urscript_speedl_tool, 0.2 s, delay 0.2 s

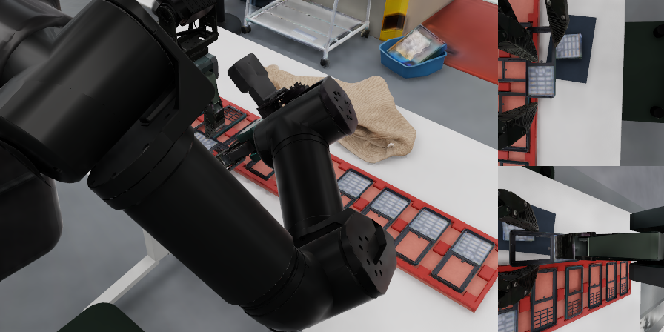R -47 700 807, -54 71 46, 64 0 77, 54. L -101 674 849, -1 100 0, -77 0 64, 65. Camera 763, 0 67 74, 100 0 0

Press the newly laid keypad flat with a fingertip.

speedl(in_tool([0.000, 0.000, 0.000, 0.00, 0.00, 0.00]), a=5) # right
rq_move(149) # right
speedl(in_tool([0.001, -0.001, -0.005, 0.00, 0.00, 0.00]), a=5) # left
rq_move(75) # left
